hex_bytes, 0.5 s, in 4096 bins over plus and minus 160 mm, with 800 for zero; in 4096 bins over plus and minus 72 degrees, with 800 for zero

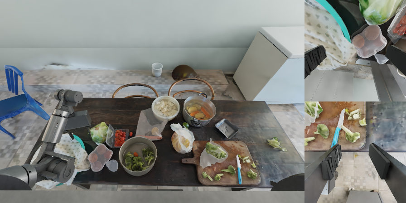R 655 856 147, -13 87 47, 99 14 2, 44. L -434 822 403, 6 97 -25, 97 0 23, 96. Base. Camera 1028, 0 77 63, 100 0 0

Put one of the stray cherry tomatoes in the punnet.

8008008008008008008988008008008008008000008DF7177BC
